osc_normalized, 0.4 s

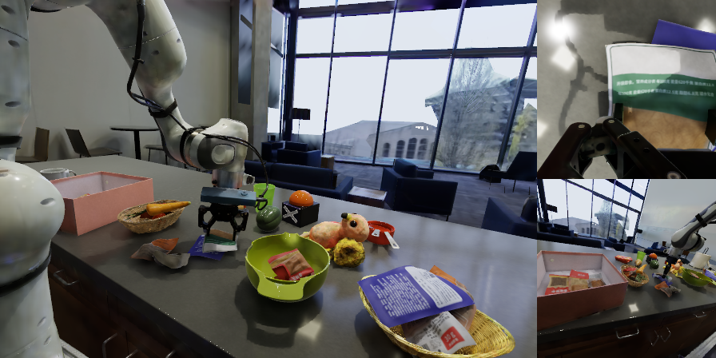R 463 -40 23, -5 8 -100, -51 85 10, 70. Camera -127 -444 382, 89 39 -23, 41 -91 4

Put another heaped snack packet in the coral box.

[0.002, 0.002, 0.120, 0.000, 0.000, 0.000, -0.43]
